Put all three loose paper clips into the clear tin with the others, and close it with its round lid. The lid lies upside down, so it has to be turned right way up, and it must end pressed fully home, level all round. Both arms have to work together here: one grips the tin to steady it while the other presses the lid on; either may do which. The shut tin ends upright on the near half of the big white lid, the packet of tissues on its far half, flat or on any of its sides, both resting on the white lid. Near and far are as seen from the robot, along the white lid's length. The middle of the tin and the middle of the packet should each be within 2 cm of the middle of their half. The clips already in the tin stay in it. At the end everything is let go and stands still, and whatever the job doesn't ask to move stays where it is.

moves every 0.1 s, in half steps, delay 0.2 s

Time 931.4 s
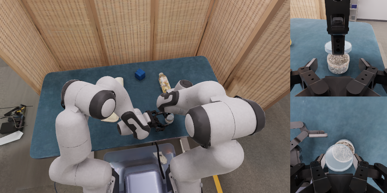C558 R538768376488599494590514540056e554621303 L532775374585538537540500409085e446640332

R504512501507500483490
R505504505503502492490
R503500507
R501500504
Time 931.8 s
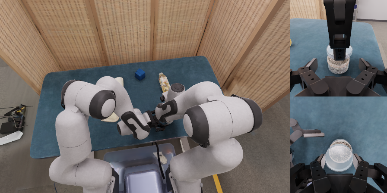C558 R538770376500600499591500541056e553621304 L532774374585538538540500409085e446640332

R499500504
R499500504
hold
hold
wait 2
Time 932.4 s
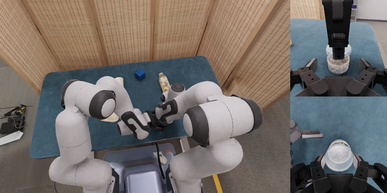C558 R539770377500600500592500540056e553621305 L532774374585538538540500409085e446641333

hold
R502518502 L506516503
R502536502 L509530505
R502532502 L509528505
R500510502 L513522508
R500492502 L515516506
R500494498 L517524507
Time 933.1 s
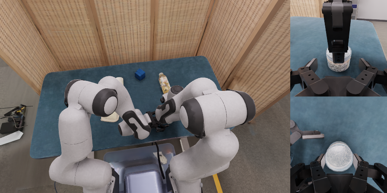C558 R539776377500600500592500540056e551623311 L533779374585538537540500409085e447644336

L511524506
L505512505
L508508503
L512510504
